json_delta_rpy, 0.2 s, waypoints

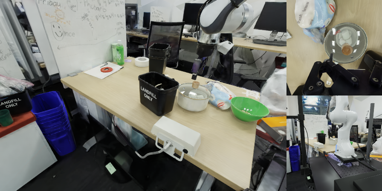R 586 -120 164, 2 1 -100, -24 97 1, 88. Camera 257 499 459, 65 -53 -54, -62 -78 2

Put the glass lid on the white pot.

{"arm": {"position": {"x": -6.7, "y": 0.7, "z": 51.1}, "rotation": {"roll": -0.6, "pitch": 1.4, "yaw": 0.0}, "grip": 1.00}}
